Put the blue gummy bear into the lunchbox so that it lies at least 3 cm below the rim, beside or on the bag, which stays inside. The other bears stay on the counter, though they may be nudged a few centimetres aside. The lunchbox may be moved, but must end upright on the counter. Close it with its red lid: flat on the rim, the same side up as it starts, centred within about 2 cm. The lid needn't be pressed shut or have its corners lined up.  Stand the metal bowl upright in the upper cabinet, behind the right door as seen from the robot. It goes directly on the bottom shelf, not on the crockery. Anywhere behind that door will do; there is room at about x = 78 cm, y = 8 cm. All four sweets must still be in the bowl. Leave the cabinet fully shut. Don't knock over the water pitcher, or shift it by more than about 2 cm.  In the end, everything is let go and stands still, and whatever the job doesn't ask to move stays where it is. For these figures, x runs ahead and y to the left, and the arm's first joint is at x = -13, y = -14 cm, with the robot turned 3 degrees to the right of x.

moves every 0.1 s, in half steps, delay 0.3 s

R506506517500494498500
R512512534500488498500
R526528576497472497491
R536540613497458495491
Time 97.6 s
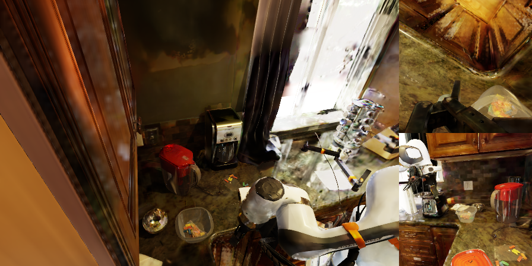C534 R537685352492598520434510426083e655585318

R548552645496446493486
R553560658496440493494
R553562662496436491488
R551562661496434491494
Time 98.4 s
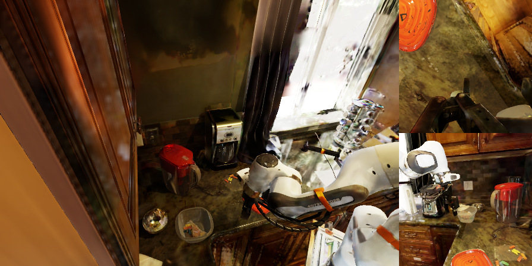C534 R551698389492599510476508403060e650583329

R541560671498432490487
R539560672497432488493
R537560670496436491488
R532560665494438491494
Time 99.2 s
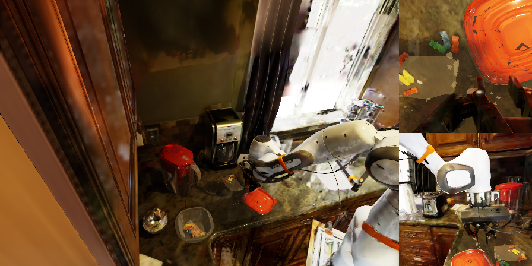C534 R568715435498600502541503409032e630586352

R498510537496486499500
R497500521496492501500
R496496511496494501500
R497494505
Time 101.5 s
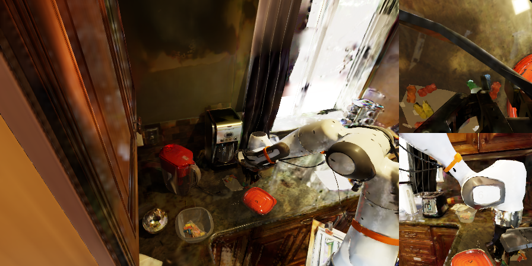C534 R574725451501600498560498420024e619592365

R494522512505498503500
R494522512505498503500
R494520510
R494514508
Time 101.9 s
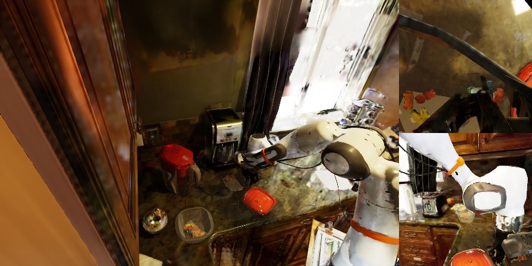C534 R574728451501600498560498420024e617593367

R491508506
R491504506
R491502506
R491502506
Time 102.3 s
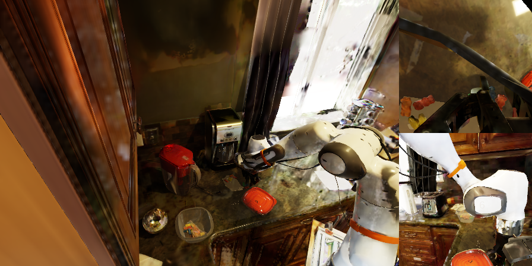C534 R575730452501600498561498420024e616594368

R493504504
R496504501
hold
hold
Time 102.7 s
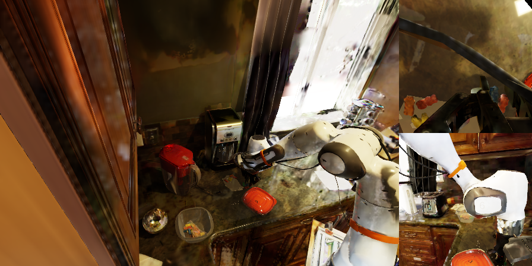C534 R574730453500600499561499421024e616594368

hold
R502498498
R501498496
R501498496
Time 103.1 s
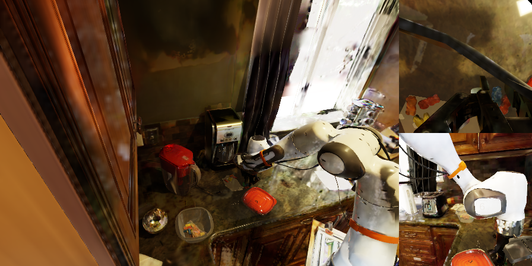C534 R573731453500600500561500421025e616595368

R501498496
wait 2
R499498496500500500475
R499498496500500500475
R499498496500500500478
R501496496500500500487
R501494494500500500492
R501494496500500500492
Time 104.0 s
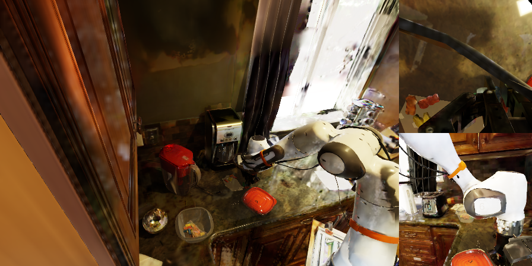C534 R573731453500600500561500421008e616595368

R501474496500500500492
R502454498
R502412498
R505376493
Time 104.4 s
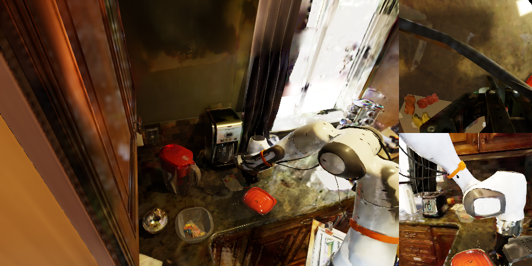C534 R573731453499600500561500421008e617594367

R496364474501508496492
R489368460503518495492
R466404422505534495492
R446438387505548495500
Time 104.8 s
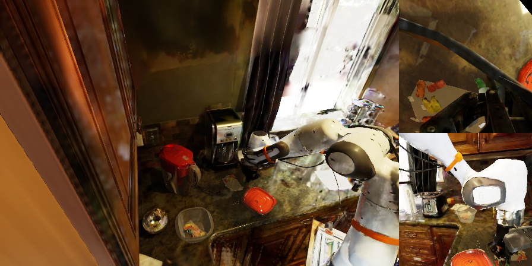C534 R572718452497600501561502421008e622591363

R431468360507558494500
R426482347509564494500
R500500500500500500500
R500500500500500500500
